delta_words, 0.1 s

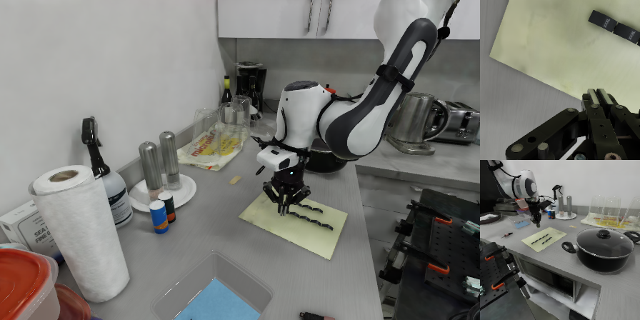R 124 427 504, -2 100 1, 99 2 -13, 6. Camera 495, 1 47 88, 100 -1 0

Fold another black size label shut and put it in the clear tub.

R left 11 up 21 near 44 tipright 1 close 6
